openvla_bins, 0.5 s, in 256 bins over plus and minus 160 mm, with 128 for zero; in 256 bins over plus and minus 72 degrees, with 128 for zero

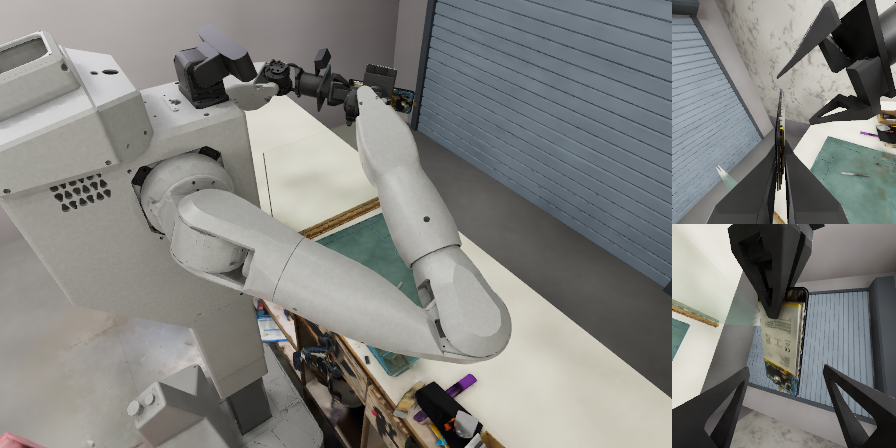R 106 -302 988, 24 -37 90, 15 -90 -41, 88. L 53 -323 1048, 96 24 -15, -29 84 -46, 7. Camera 1214, 0 -73 -68

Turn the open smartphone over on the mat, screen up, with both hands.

129 128 127 128 128 128 255 128 127 129 172 138 122 0
